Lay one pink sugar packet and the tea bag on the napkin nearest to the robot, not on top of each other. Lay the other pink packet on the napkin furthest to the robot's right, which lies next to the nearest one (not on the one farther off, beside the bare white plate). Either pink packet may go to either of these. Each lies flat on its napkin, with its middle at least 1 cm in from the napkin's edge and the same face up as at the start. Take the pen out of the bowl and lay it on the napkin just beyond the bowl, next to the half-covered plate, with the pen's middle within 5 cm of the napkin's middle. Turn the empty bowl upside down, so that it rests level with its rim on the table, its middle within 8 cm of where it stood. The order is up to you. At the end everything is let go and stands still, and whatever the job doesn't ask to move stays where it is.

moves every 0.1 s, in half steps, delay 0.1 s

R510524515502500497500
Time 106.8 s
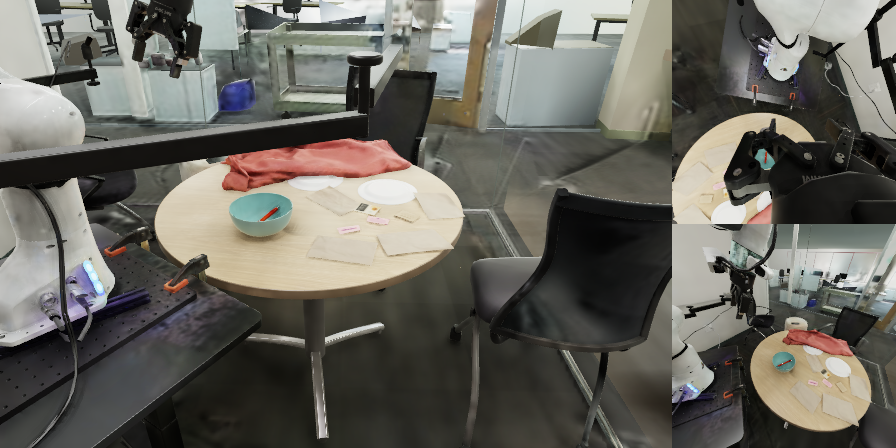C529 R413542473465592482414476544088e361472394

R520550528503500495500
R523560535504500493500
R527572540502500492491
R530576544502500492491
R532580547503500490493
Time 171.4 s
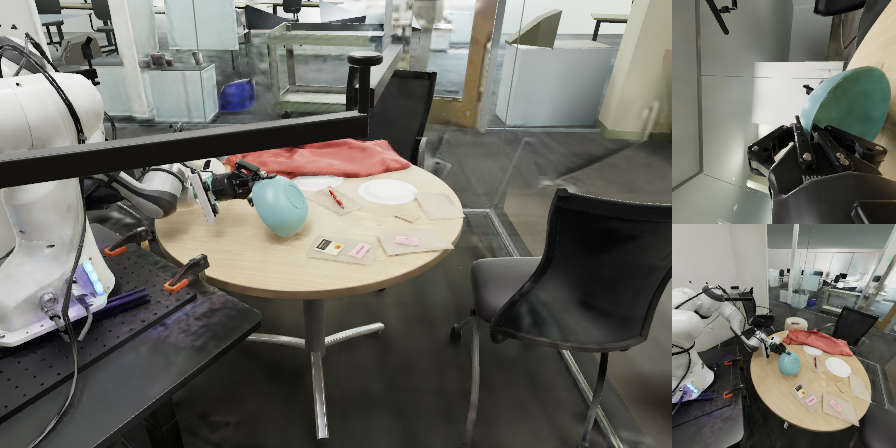C529 R459617523593472475526596491008e327552488

R502500492505504503492
R500500493505504503492
R499498495504504505492
R496498495504502505492
R495500497
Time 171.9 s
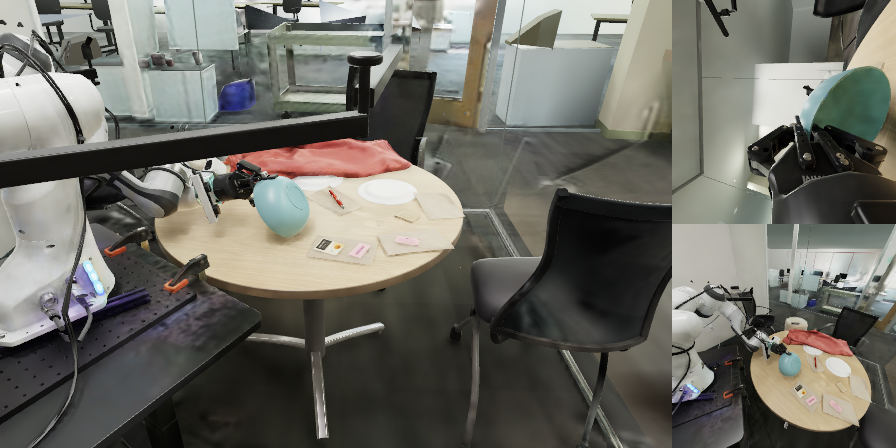C529 R460617522593473474526596492008e329550489

R492500498
R492500498
R494502499
R496502500
R496502500
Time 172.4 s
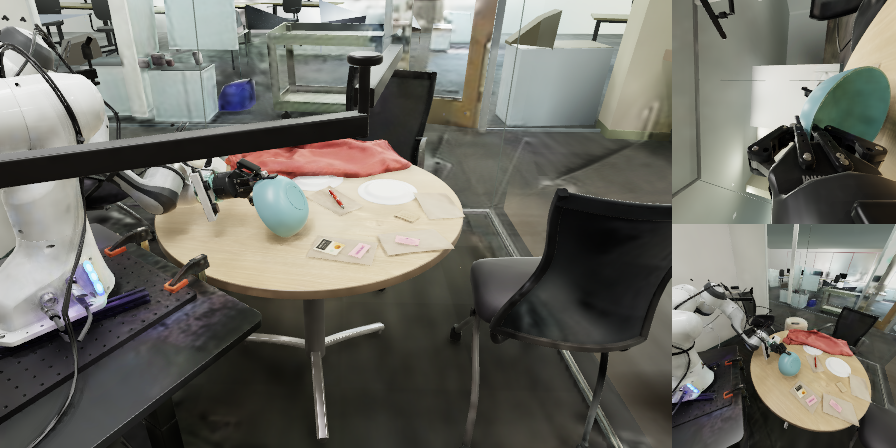C529 R460617522593474473525597493008e330548490

hold
hold
R489500503501500505517
R480500506503500514517
R470512510505500522524
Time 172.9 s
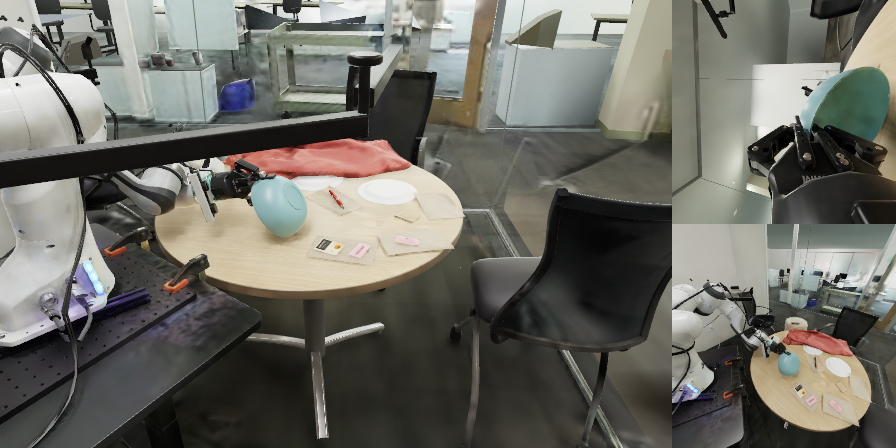C529 R459618522593476474523597493012e329547489

R464508506508504526515
R463510503509506531515
R465514500510508534509
R466518498508508537519
R467522497507508539511
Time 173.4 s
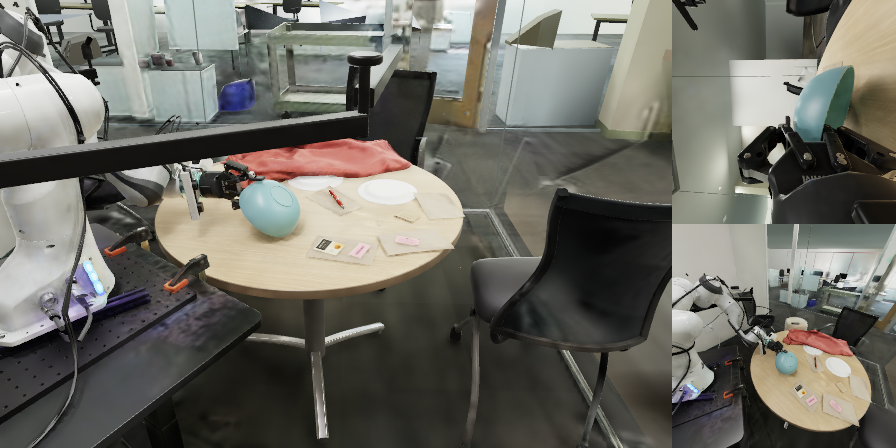C529 R451625526597495476505600500042e328538488

R473526495509508540520
R479528492507508542511
R487532490506510541521
R496534488504510540512
R498532487505510538518
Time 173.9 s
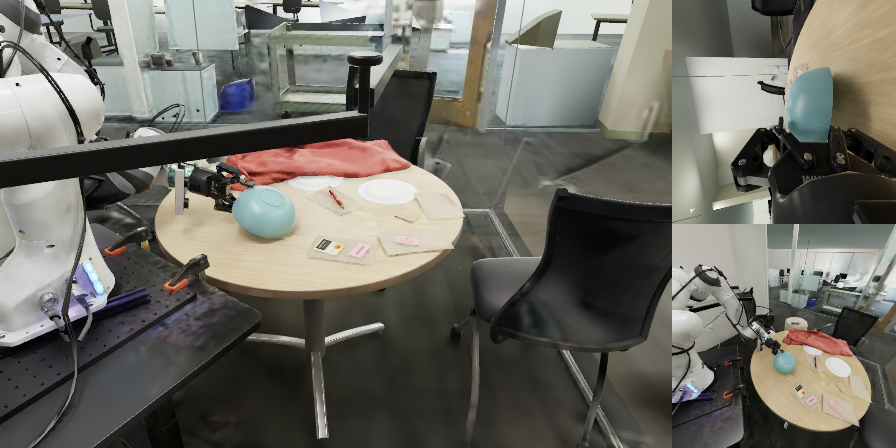C529 R443634528595522477479598507068e330526487

R500530488504508535510
R502526489502508532513
R504524489501506529505e551456512
R501516491499506525505e546460509
R497510493498506522500
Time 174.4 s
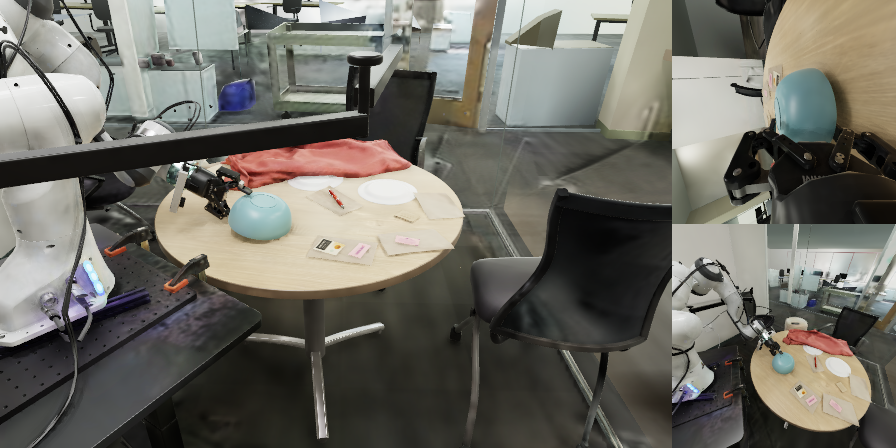C529 R439642529587543478459590514088e337518489

R501500494497504517500
R505494491496504511500
R498490492494502506500
R489490496492502502500
R475486499493502500500
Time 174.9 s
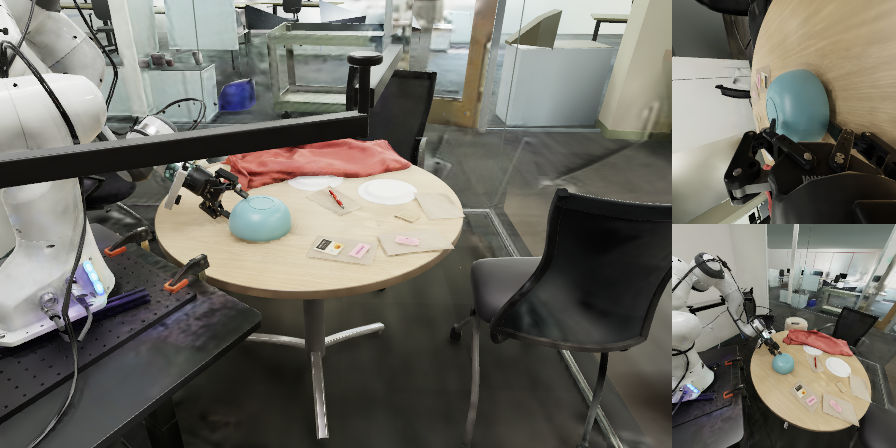C529 R434645530583553479450585516088e341513489

R468480502492504498500
R462460505491504495500
R456446506490504494500
R460424509490504494500
R465406504490506494500
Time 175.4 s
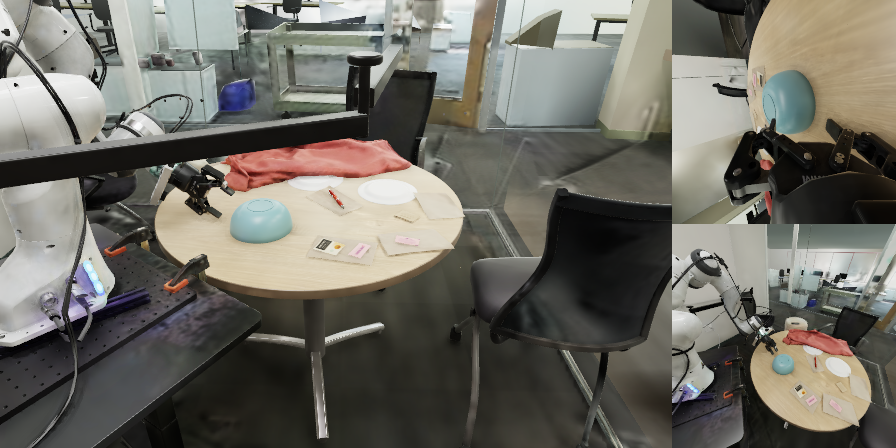C529 R424642533582554480448584516088e339509485

R479398499491506495500
R494394494490506497500
R510420487490506497500
R521446480490506497500
R526468476489506496500
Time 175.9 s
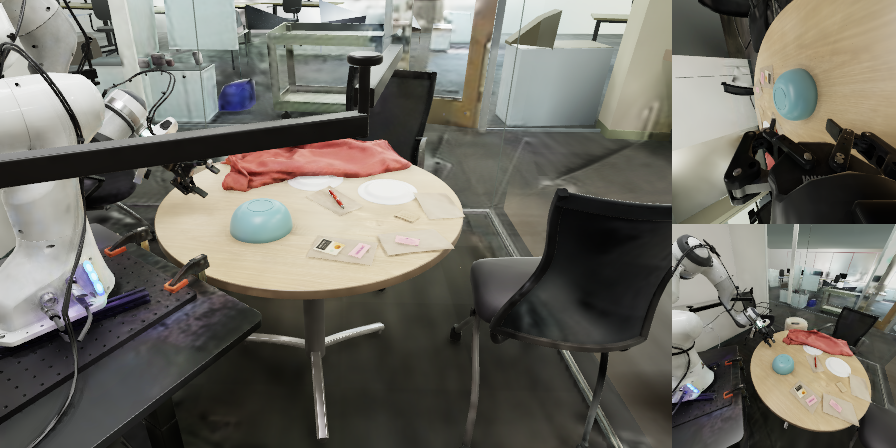C529 R416629537582554480448584517088e340500479

R529478475490504494500
R530482478491504492500
R528482480491504492500
R524484487492502493500
R516490493495502497500
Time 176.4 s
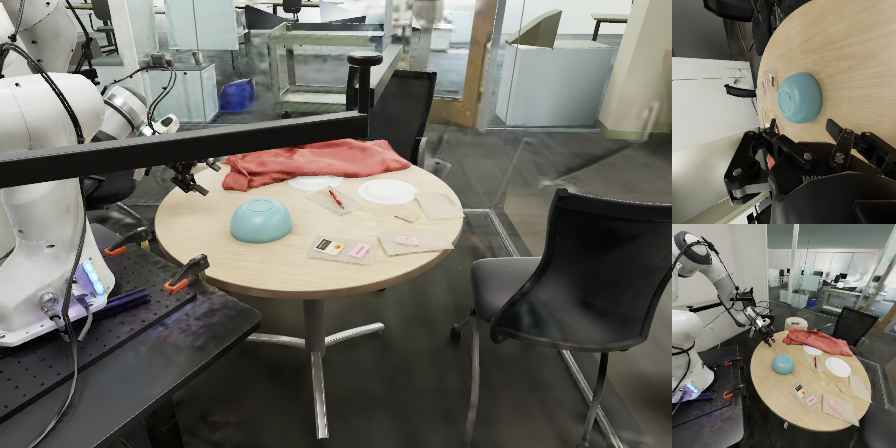C529 R418626534582553478449585515088e340498478

R507496500
hold
hold
R501504503
R502502504
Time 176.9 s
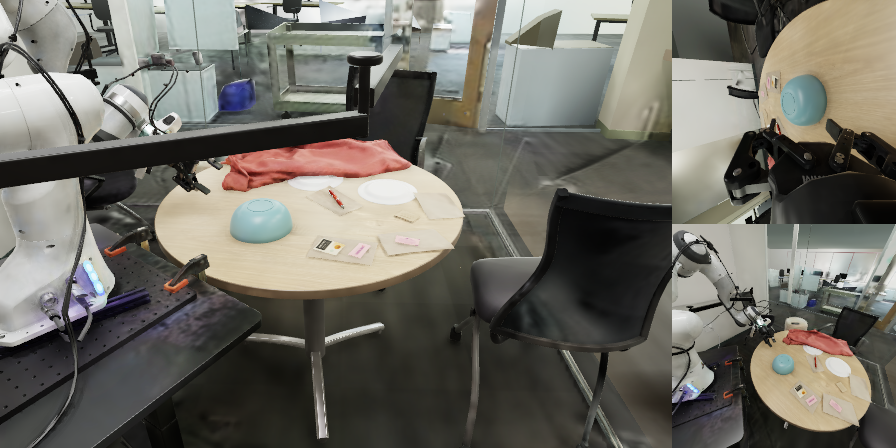C529 R419625533582552476450585514088e340498477

R502502504
R501502505
R501500505
R499500506
R500500504
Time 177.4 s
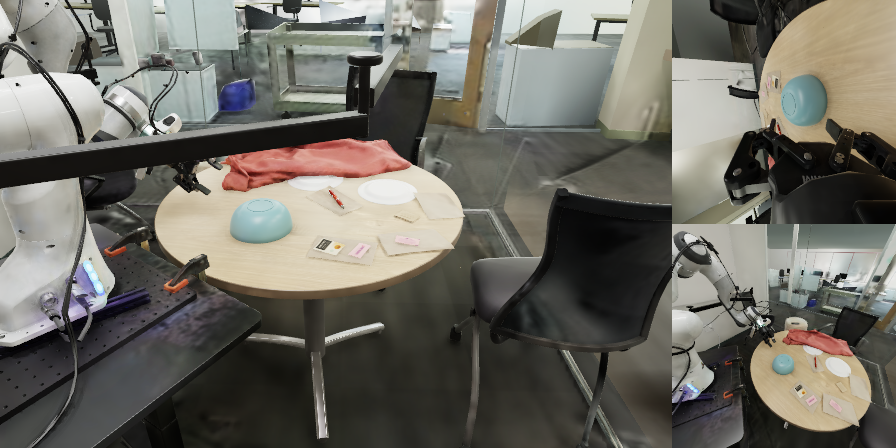C529 R419625533582552476450586514088e340498478

hold
hold
hold
hold
hold
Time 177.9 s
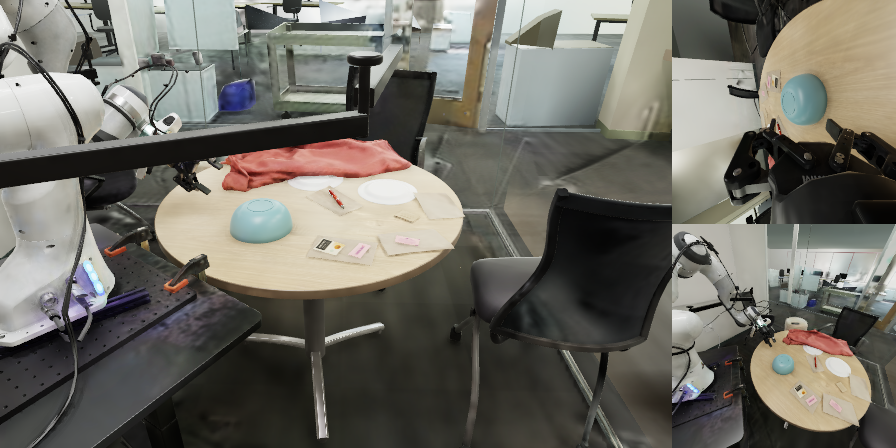C529 R419625534582552476450586514088e340498478

hold
hold
hold
hold
hold
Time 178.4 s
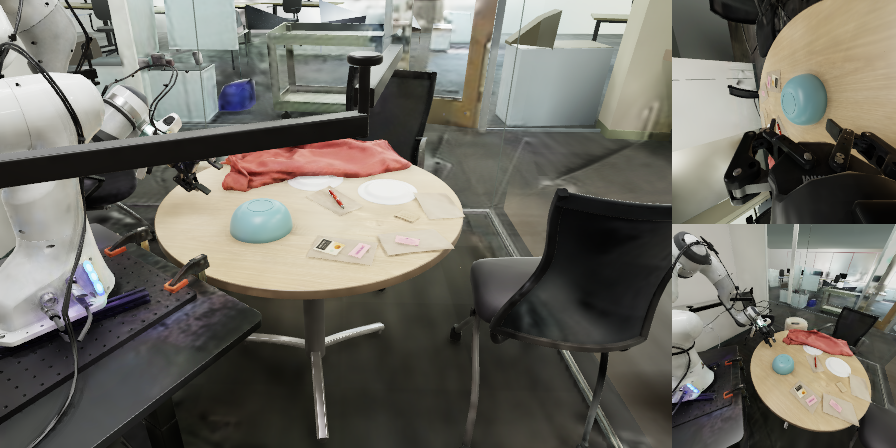C529 R419625534582552476450586514088e340498478

hold
hold
hold
hold
hold
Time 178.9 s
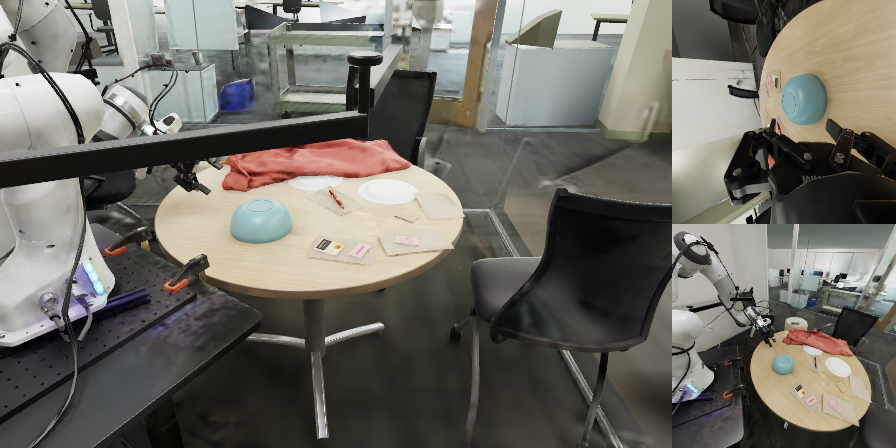C529 R419625534582552476450586514088e340498478

done
